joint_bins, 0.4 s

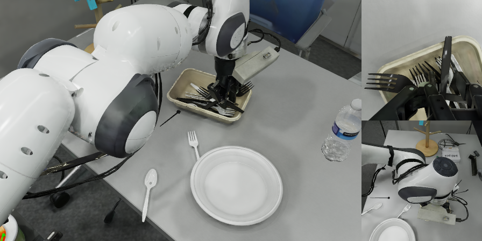R joints 2 66 6 -53 -13 117 -72, 775 56 56, -2 -10 -99, -99 12 1, 35. Camera 107 -338 841, 50 43 -75, 65 -76 0

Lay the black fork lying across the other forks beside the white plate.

128 128 128 128 128 128 128 99
